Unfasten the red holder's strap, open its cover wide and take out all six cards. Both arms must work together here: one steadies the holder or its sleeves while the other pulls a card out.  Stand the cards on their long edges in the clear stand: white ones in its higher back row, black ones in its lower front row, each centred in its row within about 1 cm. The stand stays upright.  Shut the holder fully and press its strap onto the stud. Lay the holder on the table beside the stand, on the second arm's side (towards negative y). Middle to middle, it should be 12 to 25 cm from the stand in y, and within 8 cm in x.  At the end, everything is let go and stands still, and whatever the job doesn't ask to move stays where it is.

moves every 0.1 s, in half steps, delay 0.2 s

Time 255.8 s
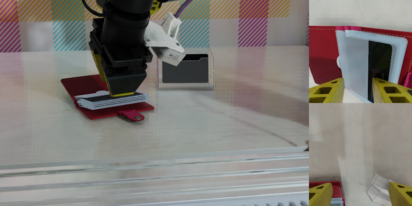C517 R486523447492597523587496548061 L483538403480588542542547422030

L499510496
L499508496
L499504496
L501502496
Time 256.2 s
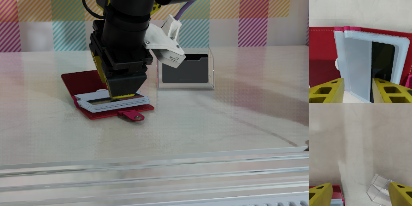C517 R486523447492597523587496548061 L483539403479588542542547422030

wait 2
L502498498
L503496496
L503494496
L502492498
L500492498
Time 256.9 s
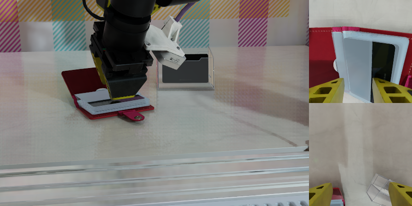C517 R486523447492597523587496548061 L483539403479588542542547422030

L500492498
L500492498
L500492498
L500492498
L500492498
L500492498
L500492500
L500492500
L502492502
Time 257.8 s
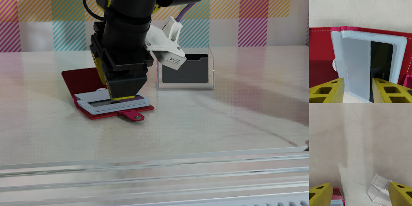C517 R486523447492597523587496548061 L483539402479588542541547422030

L504492503
L506492503
L505492505
L505494505
